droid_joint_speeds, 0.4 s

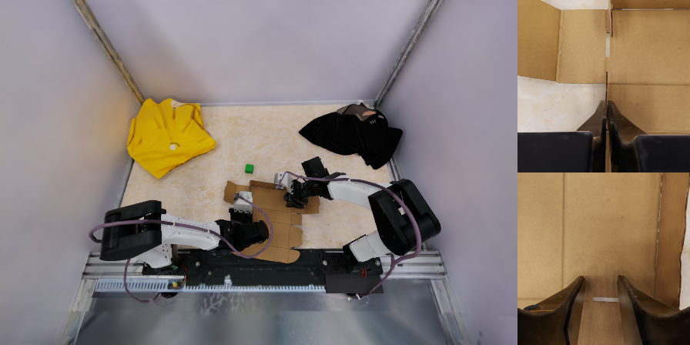R joints 26 87 36 -12 -36 -49, 226 -107 21, 6 70 -71, 99 -11 -2, 33. L joints -77 91 33 -2 -57 -55, 182 57 31, 87 -9 -49, -11 -99 -2, 1. Camera -111 -19 855, 49 3 -87, 0 -100 -3

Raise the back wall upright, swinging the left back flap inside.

[0.01, 0.00, 0.00, 0.00, 0.00, -0.01, 0.65, 0.58, 0.16, 0.68, -0.86, 1.01, 0.23, 1.00]
